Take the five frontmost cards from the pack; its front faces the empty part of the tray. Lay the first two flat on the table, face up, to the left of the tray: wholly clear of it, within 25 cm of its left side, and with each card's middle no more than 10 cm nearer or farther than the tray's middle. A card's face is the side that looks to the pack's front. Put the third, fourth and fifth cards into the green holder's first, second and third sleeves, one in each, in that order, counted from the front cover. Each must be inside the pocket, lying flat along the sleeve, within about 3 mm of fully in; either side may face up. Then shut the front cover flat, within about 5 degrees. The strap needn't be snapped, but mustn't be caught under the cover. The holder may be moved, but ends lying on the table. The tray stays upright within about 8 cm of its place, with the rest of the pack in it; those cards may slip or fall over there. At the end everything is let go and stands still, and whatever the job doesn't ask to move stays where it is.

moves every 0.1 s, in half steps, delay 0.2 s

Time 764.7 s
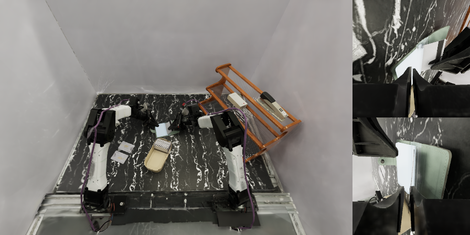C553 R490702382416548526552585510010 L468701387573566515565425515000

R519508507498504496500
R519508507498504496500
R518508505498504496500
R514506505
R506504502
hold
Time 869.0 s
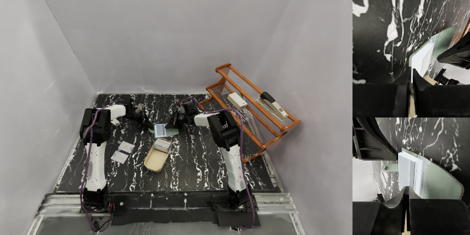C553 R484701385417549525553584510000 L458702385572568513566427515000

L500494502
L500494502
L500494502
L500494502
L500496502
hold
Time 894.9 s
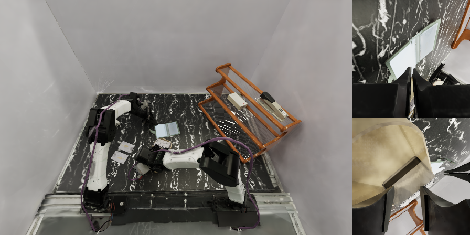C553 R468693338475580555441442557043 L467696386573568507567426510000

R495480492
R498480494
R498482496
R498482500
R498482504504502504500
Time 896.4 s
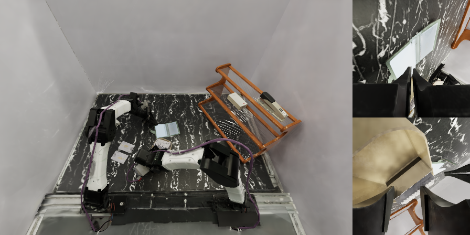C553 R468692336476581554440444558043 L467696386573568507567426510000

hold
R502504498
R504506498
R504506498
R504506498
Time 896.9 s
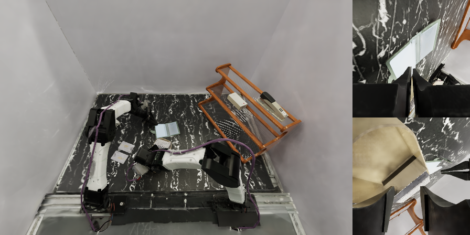C553 R467691336474580555442442557043 L467696386573568507567426510000

R504506498
R504506498
R504506498
R504506498
R506510498496506502500
R506516496493512509500
R508520495491518513489
R510524497489522515489
R508520499491520513492
R504516500493514511500
R504516502492510507500
R504514502494508504500
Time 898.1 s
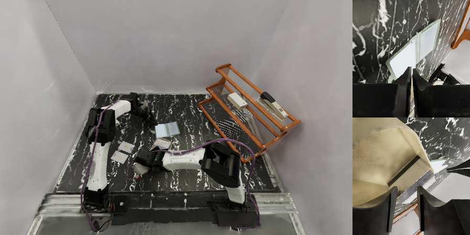C553 R468692336474580555449441562033 L467696386573568507567426510000

R502514502494506504500
R502514502494506504500
R502512500494504502500
R502512498
R502510500
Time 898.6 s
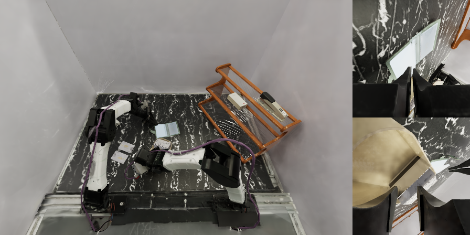C553 R468692335473580554452440564033 L467696386573568507567426510000

R502510502
R504508504
R504508504
R502508502
R502506500
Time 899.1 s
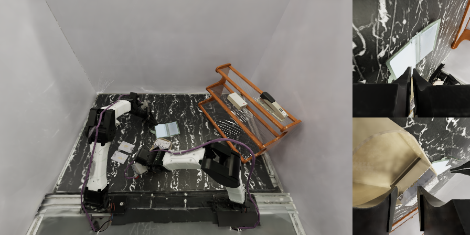C553 R468693335473580553453441565033 L467696386573568507567426510000

R500504500
hold
hold
hold
R500500498498506504500
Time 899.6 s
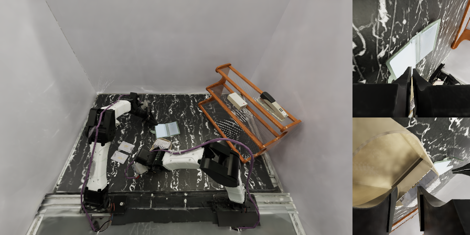C553 R468694335474581553453441566033 L467696386573568507567426510000

R500500498495514510500
R500502498491522517495
R500502498489526521495
R500500500488528523493
R498498500488530523500
R496496502488530523494
R494492502490528523500
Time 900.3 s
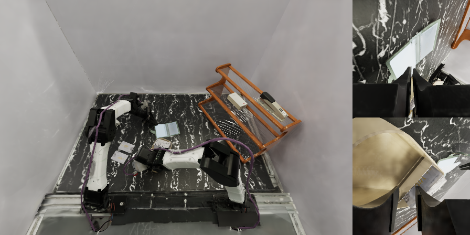C553 R470695336474581552466441573026 L467696386573568507567426510000

R492490505490528523494
R492490505489526521500
R490488505489524521500
R492488503491522519500
R494488500493516513500
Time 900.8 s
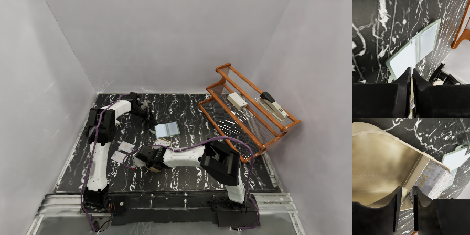C553 R471695337473581552486443581018 L467696386573568507567426510000

R492488501497510508500
R492486501498506506500
R492486503498504506500
R492486503
R492488503
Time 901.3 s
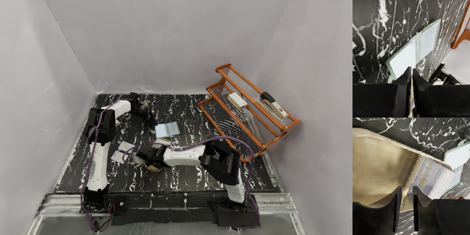C553 R471695337473581552493445583018 L467696386573568507567426510000

R494490502
R498494500
hold
hold
hold
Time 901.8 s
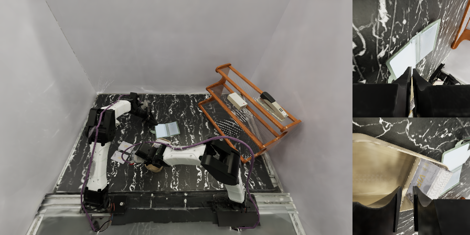C553 R470694338472581551495445584018 L467696386573568507567426510000

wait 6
R500498500496508504500
R500498498493516511500
R500498498489524517495
R498496500487528521495
R496494500487528521494
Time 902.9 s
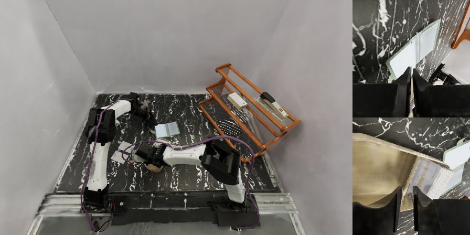C553 R471694338472582551499447585018 L467696386573568507567426510000

R492490503489528521500
R492488503489528521500
R492490503489528521500
R494492502489526519500
R496492502491524517500
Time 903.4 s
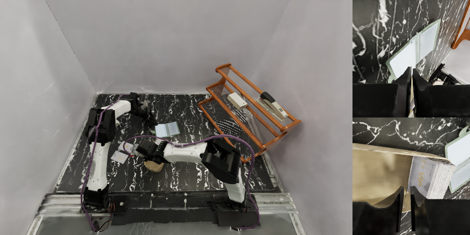C553 R471694339472582550519453586011 L467696386573568507567426510000

R494492500493516513500
R494492498497510508500
R494494498498504506500
R496494498
R496494498
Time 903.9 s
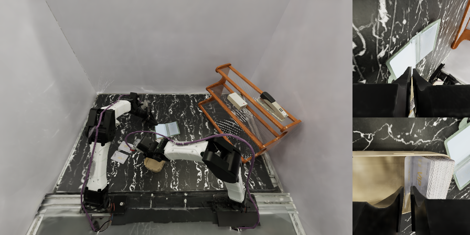C553 R472693340472582550532459585011 L467696386573568507567426510000

R496494498
R496492500
R496494500
R496494500
R496492500
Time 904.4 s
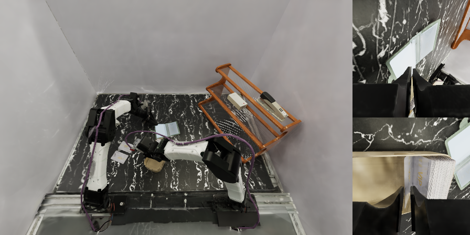C553 R472693340472582549533460585011 L467696386573568507567426510000

R496494500
R496494500
R498496500
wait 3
R496500496
R494500494
R496500494500500500489
R496498496500500500489
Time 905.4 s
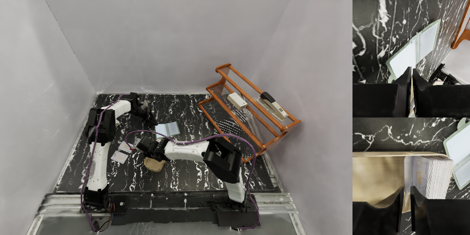C553 R472693340471582550533460585011 L467696386573568507567426510000

R496498498500500500495
R496500496
R496500496
R496500496
R498500496
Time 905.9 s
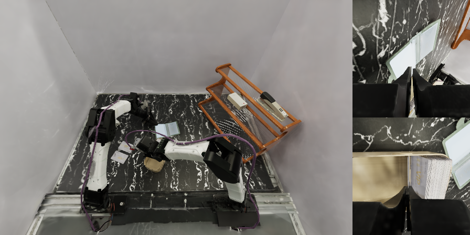C553 R472692340471582550534460585000 L467696386573568507567426510000

R500502496
R500496494500500498500
R499488490
R499474490
R499464490
R500454494
R500448496
R502462496
R504478498
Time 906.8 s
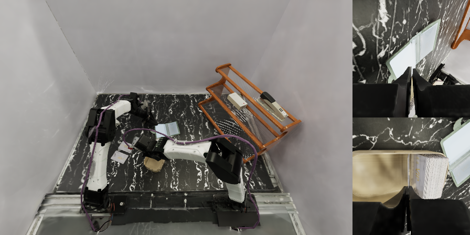C553 R471688339471582550534460585000 L467696386573568507567426510000

R506492496
R506498498
R506498498
R506498498
R506498498
R506498500
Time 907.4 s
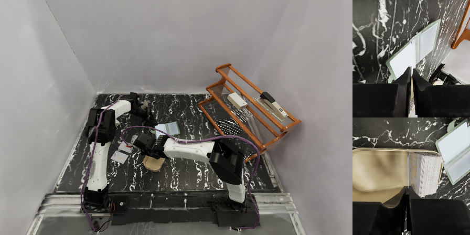C553 R470684338471582550534460585001 L467696386573568507567426510000

R504498502
R504498504
R502498504
R502498504
hold
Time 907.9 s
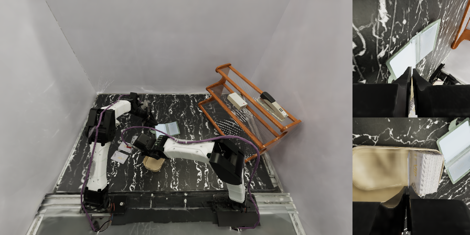C553 R471684338471582549533460585001 L467696386573568507567426510000

hold
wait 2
R506488496500500498500
R513478489498500494500
R509456487
R501438486498500500500 L500500500
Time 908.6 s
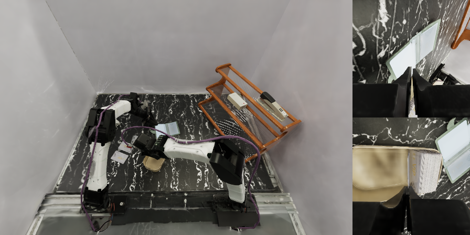C553 R471683338472582550533459585001 L467696386573568507567426510000

R494440494499502508500 L500498500
R494452502497506512500
R499472512490512523500
R499484520484518531500
R506492530479520540500
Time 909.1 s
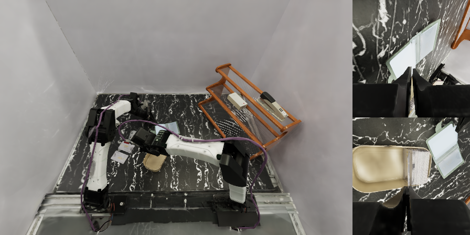C553 R470672337469580551536460584001 L467696386573568507567426510000

R511496539477524546500
R513506541473524548500
R509510541471522550500
R505512540469520550500
R505512540469520550500
